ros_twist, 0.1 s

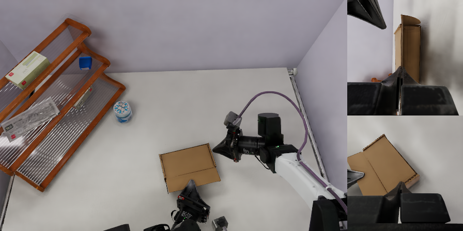R 350 -151 102, 30 85 -43, 88 -42 -22, 0. L 243 -68 66, 82 -53 -24, -32 -5 -95, 1. Camera 58 13 918, 46 -3 -89, -4 -100 1

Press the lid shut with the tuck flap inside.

right_twist: {linear: {x: 0.001, y: 0.053, z: -0.026}, angular: {x: 0.00, y: 0.00, z: 0.00}}
right_gripper: {position: 0.000}
left_twist: {linear: {x: 0.000, y: 0.000, z: -0.006}, angular: {x: 0.00, y: 0.00, z: 0.00}}
left_gripper: {position: 0.000}
